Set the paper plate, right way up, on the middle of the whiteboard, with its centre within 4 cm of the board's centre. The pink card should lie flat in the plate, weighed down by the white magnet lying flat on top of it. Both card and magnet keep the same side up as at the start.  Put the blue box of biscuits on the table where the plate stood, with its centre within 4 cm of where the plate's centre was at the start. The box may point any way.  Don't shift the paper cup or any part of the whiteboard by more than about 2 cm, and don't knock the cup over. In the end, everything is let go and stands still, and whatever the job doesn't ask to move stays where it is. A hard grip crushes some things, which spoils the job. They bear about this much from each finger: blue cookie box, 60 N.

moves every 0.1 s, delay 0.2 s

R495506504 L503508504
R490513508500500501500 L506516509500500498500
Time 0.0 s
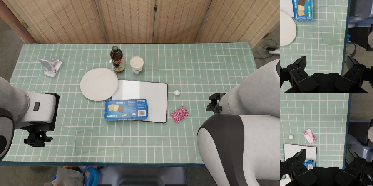C569 R557639278499600500501500400085e558555160 L430640277499600500503500400085e433554160

R477530520500499503493 L515536520500499496491
R469541527500499505493 L520549527500499494491
R464548532500499505490 L523558532500499493488
R464547532500499505494 L523557533501498493494
R464545533500499505490 L523555533501498493489
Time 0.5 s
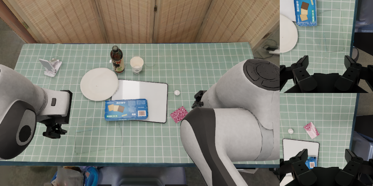C569 R547652285495600499502499400077e558551172 L436656285505600499503499400075e432550174

R463546533500499505494 L524555532501499493493
R463547534500499505491 L523554532501499493486
R463547533501499506495 L521552532501499493492
R465544532501499506491 L516537523500499495492
R467543530500499505494 L511523516500499496500
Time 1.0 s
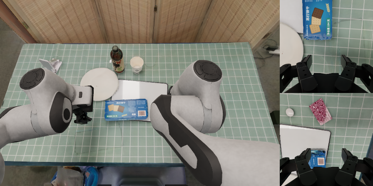C569 R527676300486599499504499400063e554548204 L447685301516599501506500400059e433548208

R475530522500499503494 L504506507
R483519516500499503500 L501501503
R494505506
R498501502
hold
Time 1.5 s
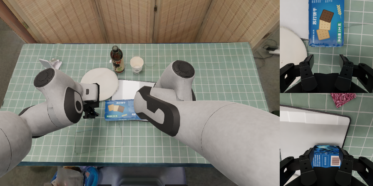C569 R514693311480598498506499400053e548554227 L450693307521598502507500400054e435552222

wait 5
R499506500 L500506500
R498512499 L501513500
R497523500 L502524500
R496530501 L503530500
R495528501 L504528501
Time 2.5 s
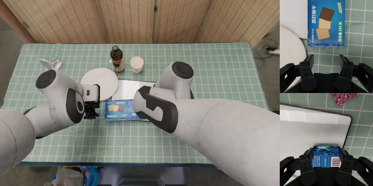C569 R514697310479598498506499400053e547556230 L451698307521598501507500400054e436554226

R494522501501501500500 L504523501
R492510501 L507511502
R491504500 L508504501
R492501500 L507500501
R494501500 L506500500
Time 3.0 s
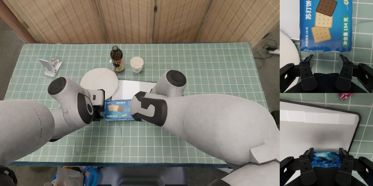C569 R511707310479598498505499400053e545560237 L453708307521598501507500400054e438558234

R495497500 L504496500
R495493500 L503491500
R491485499 L499483499
R488479497 L495478497
R475481495 L482481494
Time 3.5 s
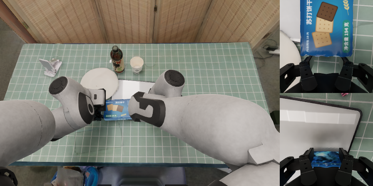C569 R510706311479598499505500400053e545560237 L453707307521598502507501400054e438557233

R465486494500498499500 L472486492
R455493500500492499500 L464492485499494500500
R454496506500487500500 L464494480500488500500
R453499512499484500500 L467496475500483500500
R451501512499481500500 L467498475500481500500
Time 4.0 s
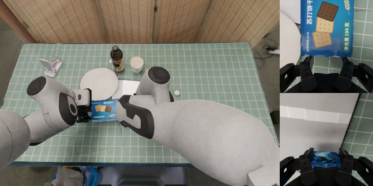C569 R495698310480598498513500401053e542559233 L439700303520598503514500401054e433553225

R448500512499480500500 L467498475500481500500
R447500512499480500500 L468498476501481500500
R447500511500480500500 L471498477501481500500
R445500510500481500500 L471498477501481500500
R444500509499481500500 L472498479500480499500
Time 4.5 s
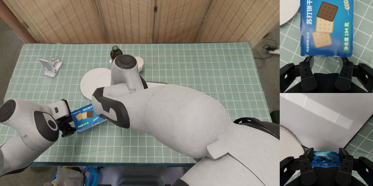C569 R470699315482598490546500411053e534567242 L420700289518598510547500412054e429550215

R443500508499480499500 L474497480500480499500
R445502507499481499500 L475499483501483500500
R447504505500483500500 L476501486501484500500
R456509501499489500500 L479507490501489500500
R465514498499494499500 L480511495500494500500
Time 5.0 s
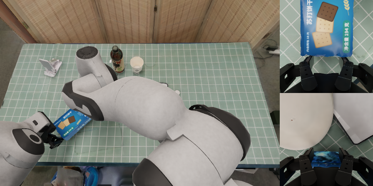C569 R442699319486598485574500433053e523581250 L405701277513598515575500434054e427549209

R476517496 L483516500
R480517497 L486517502
R489512497 L494512504
R494508498 L500508504
R501501501 L500500501
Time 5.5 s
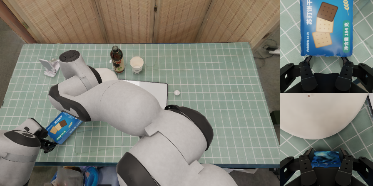C569 R429707318488598483579499439053e515593254 L395708273511598515580500440054e424551217

R504499505 L497498496
R506485508 L495483494
R507472509 L494468491
R515464502501501499500 L501461505499497497500
R524467496 L506467516497495495500
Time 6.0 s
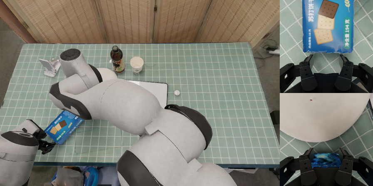C569 R430705321488598483579499439053e515593254 L393705272511598516580501440054e424551217

R546486490502504498500 L513487543493491493494
R559499489502505498500 L519500560491488492494
R567507485503506498505 L522508568490487491492
R565505485503506498505 L521505567490486490495
R564503485503505498506 L518500564491486490491
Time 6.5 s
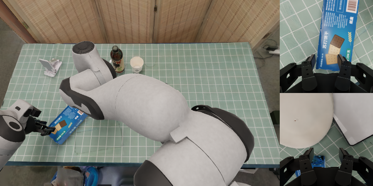C569 R450695319490598485576498434054e525577248 L398696290520597511588487454048e424550213

R565504485503505498500 L518501564491486490500
R565504486503506498500 L521504566491486491493
R565503486503506497500 L520504566491486490500
R563503486503505497500 L518501563491487491492
R564504486503505498500 L517501561491488491500
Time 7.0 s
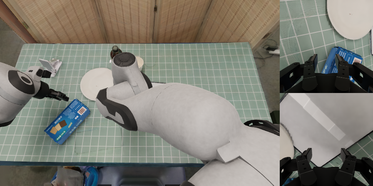C569 R485698314493599491568498427061e538564239 L407698324535593503592466482037e423562239

R565505486503505498506 L513501544494491494500
R566503487503505497506 L508501529496494495500
R564502487503505497506 L502499509498497498500
R564503486503505497500 L500497502
R563504487503505497500
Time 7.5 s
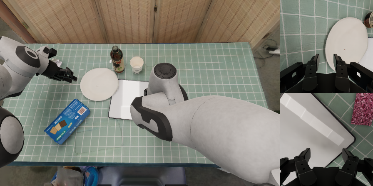C569 R519700308496600495560498420067e547557231 L413699347546589501589454502031e421575255

R561504488503505497500 L500499498
R542502492502504498500 L499499499
R526501494 L499499499
R508499498
R503499499
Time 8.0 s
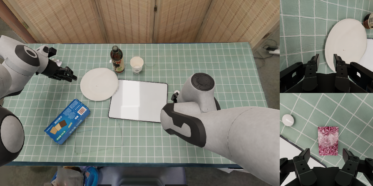C569 R547702304500600499553499415069e554554227 L413699348547588500588453502031e420576255

hold
hold
hold
hold
hold
hold
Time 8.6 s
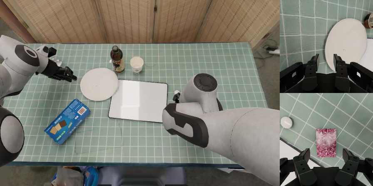C569 R548701304500600499553499415069e555554227 L413699347546589500589454502031e421576255

hold
R500505500 L503505499
R500510500 L507510499
R500520501 L513520500
R501527503 L516526502
R501525504 L515523502
R500519503 L511517502
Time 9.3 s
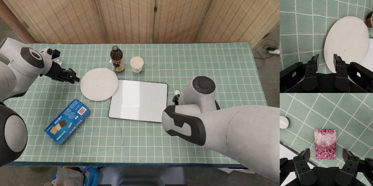C569 R549706303500600499553499415069e554555230 L417704347546589500589454502031e421577256

R500509502 L507508502
R500505501 L506507501
R500503501 L503504501
R500502501 L502502502
R500502501500500500460 L500501502
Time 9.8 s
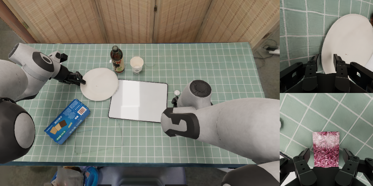C569 R549713304500600499553499415069e554559237 L421710347546589500589454502031e423580259

R500502501500500500460 L500501502
R500502501500500500460 L500502502501500499469
R500501501500500500460 L500502502501500499469
R500502499500500500460 L500502501500500500473
R500502500500500500460 L501500501500500500483
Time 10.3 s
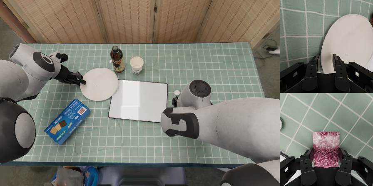C569 R549713304500600500553500415051e553559237 L422710347546589500589454502022e423580259

R500502499500500500460 L501500500500500500490
R500502500 L500501499500500500490
R500502500 L500496499500500497490
R500502500 L500491499500500494490
R500502500 L500480499500500487490
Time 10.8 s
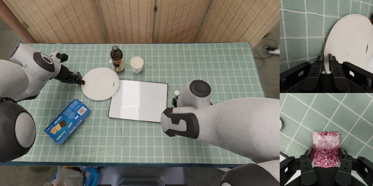C569 R549713304500600500553500415051e553559237 L422710347547588500588453502010e422580259

R500502500 L500473499500500483491
R500502500 L500468497500500478492
R500502500 L499467495499500476494
R500502500 L499474496500500480495
R500502499 L498483498500501487500
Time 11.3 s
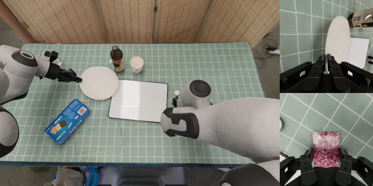C569 R549713304500600500553500415051e553559237 L423698346570572501572430502004e414580257

R500502500 L503492500500501494500
R500502500 L504496501
R500502500
R500502500
R500502500
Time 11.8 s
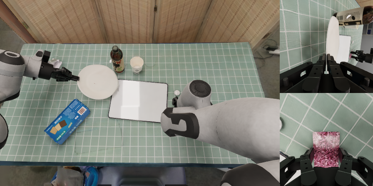C569 R549713304500600500553500415051e553559237 L422692345581559500559419502003e408581256

R500502499
R500502500
R500502500
R500502500
R500502500
R500502499
R500502500
R500502500
R500502500 L504499495500500498497
R500502500 L509497490500499496497
R500502500 L520496479500499493497
R500502499 L529495473501499492497
R500502500 L541498471501500494497
R500502500 L548501474500500497497
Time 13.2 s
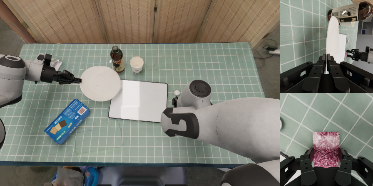C569 R549713304500600500553500415051e553559237 L428691340585553501553415502003e409579255

R500502500 L553502475
R500502500 L553502476500499499497
R500502500 L549505478
R500502500 L547508480
R500502499 L542516488
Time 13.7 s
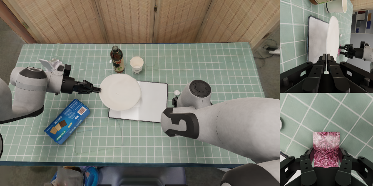C569 R549713304500600500553500415051e553559237 L454691327588548501548412502003e416572250

R500502500 L538520494
R500502499 L525524500501500503497
R500502499 L518525501501500506497
R500502500 L507522501500499511497
R500502499 L502520500500499513497
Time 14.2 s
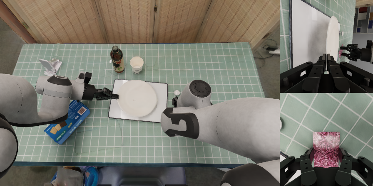C569 R549713304500600500553500415051e553559237 L473700323587550501550413501003e423572252

R500502499 L498517499500500512497
R500502500 L498513498500501509496
R500502500 L498507499500501505515
R500502500 L498503499500500502515
R500502500 L499501499500500501514
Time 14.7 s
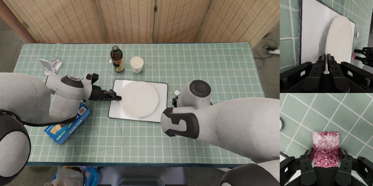C569 R549713304500600500553500415051e553559237 L474708324577564501564423501005e427572253

R500502500
R500502500 L495498499
R500502500 L489495499
R500502499 L477484495500502504500
R500502499 L470475492500505508500
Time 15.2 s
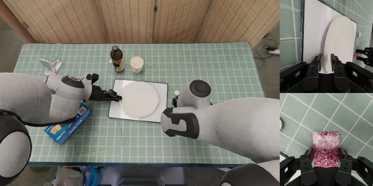C569 R549713304500600500553500415051e553559237 L472708324576565502565424501020e428570250

R499494500 L463463484501508516500
R497486501 L460459478502511521500
R479474508 L453470468504511521506
R462468515 L448482464506511518506
R443479522 L440499457508512515510
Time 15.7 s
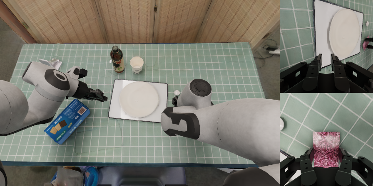C569 R548710305500600500553500415051e553559236 L455693317558581495580441489021e429560237

R441493525 L440502456509513514506
R440500527 L440503455510512514511
R439498528 L440504455510512514506
R442495526 L440505456510512514513
R445497525 L440506456510512513508
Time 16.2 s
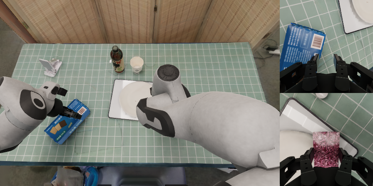C569 R518704315500600500553500415051e545560237 L425692295533594498588468464035e428550215

R462503518 L441506458510512513513
R475505512 L444506458509512513507
R493502504 L460504471506509510506
R498499502 L474503481504505506500
R499497500 L490501494502503502500
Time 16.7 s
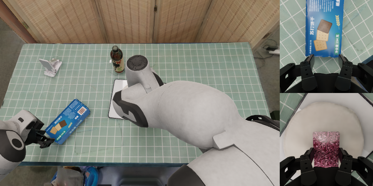C569 R497705324500600500553500415051e537567243 L394695271510599510581498442053e426548200

R499497500 L497501498
R499497500
R499497500
R499498500
hold
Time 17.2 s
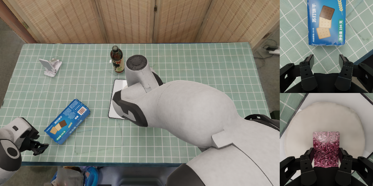C569 R497705324500600500553500415051e537567244 L392695270508599511580500440054e426547198

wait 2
R500504501 L500507501
R501508503 L501514501
R501516505 L502526502
R501520507 L502532504500499501500
R501516505 L502528506
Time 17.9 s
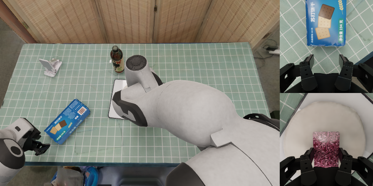C569 R497707324501600500553499415051e536568244 L392699270509599511580500440054e425548203

R500509503 L504519507
R500502501500500500517 L508507511501499500500
R500500501500500500517 L512502511501498500500
R500500500500500500517 L520502514500496500500
R500500501500500500511 L526501518500493500500
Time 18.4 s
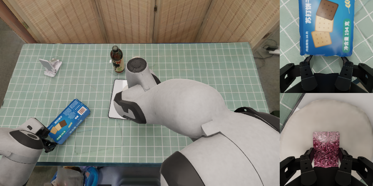C569 R497712325500600500553499415054e535571248 L395709273507599512581501441054e425552220

R502492500 L530501522500492501500
R504483501 L531500523500492501500
R520472502 L532500526500491500500
R534468502 L531500528500491500500
R552482504500500501493 L528501528500492500500
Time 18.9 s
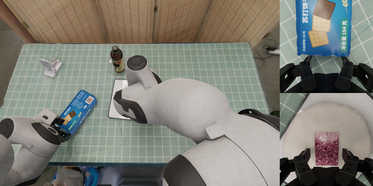C569 R499707326501600500553499415067e537569246 L409709283506599513588501452054e430553224

R559496505500499501493 L527501527500492500500
R562506505500499501490 L523501526500492500500
R561504507500500501494 L521500525499493501500
R556500507500500501490 L515501519499495501500
R553500506500500500494 L510500513499497500500
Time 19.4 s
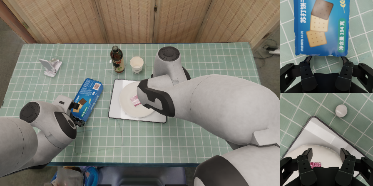C569 R527702330501600500553499415057e547564243 L423709297504599514594501466054e435555229

R537500503500500500495 L502500505
R523501502
R506501501
hold
hold
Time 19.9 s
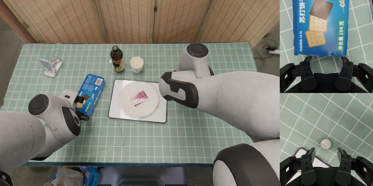C569 R547702333501600500553499415048e554564244 L426709302503599513595501470054e438556231

hold
hold
hold
R501507501 L501500504
R501514502 L503500507
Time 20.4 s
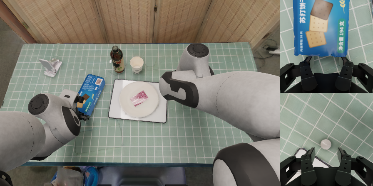C569 R547702333501600499553499415048e554565245 L426709302503599513595501470054e438557232

R501523502 L507500516
R501525502 L510501522
R501517502 L512501526
R501509502 L512501526
L510500521
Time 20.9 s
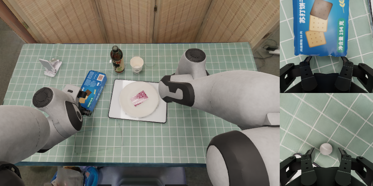C569 R548712333501600499553499415048e554568249 L429709310503599513595501470054e440558235

L508500518
R500500499500500500460 L504500511
R500500500500500500460 L503500507
R500500500500500500460 L500498498
R500500500500500500465 L498497492
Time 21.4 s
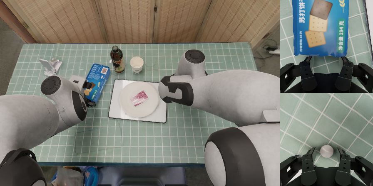C569 R548712334501600499553499415039e554569250 L433709318503599513595501470054e442561238

R500501499500500500473 L493482485
R500501499500500500473 L489468482
R499494499500500500473 L487454479
R498487499 L486450478
R479479497 L486451479
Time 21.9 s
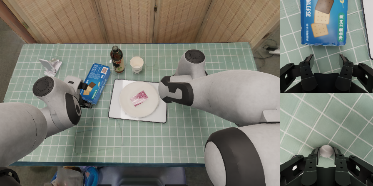C569 R548712334501600500553499415027e553569249 L430701313503599513595501470054e439556229

R461475495 L487453480
R442484492 L491468485
R440493491 L494480490
R442499492 L499494496
R442498493 L501498499
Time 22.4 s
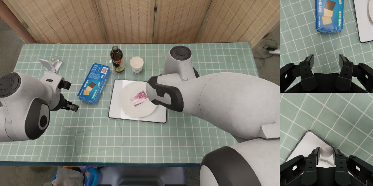C569 R530703331500600500553500415027e548565244 L423679305503599513595501470054e424548203

R443497495
R447499495
R464502497
R478505499
R493503501
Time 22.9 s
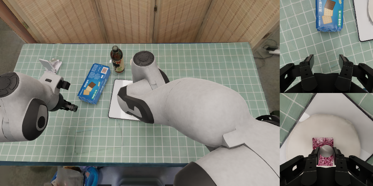C569 R501703326500600500553500415027e539566243 L423678304503599513595501470054e424548201

R498500502
R500498501
hold
hold
R500507499
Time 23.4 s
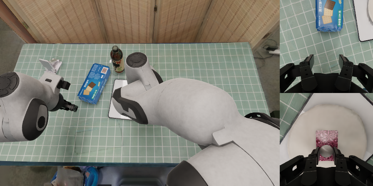C569 R497704326500600499553499415027e537568245 L423678304503599513595501470054e424548201

R500515498
R499518499
R499514501
R499504502500500500519
R500500502500500500519
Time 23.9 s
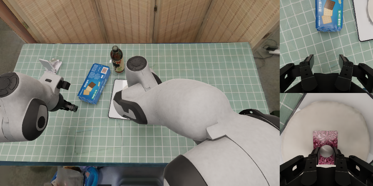C569 R497710325501600499553499415027e536570246 L423678304503599513595501470054e424548201

R500500501500500500519
R500501501500500500512
R500493501
R500485501
R504467499
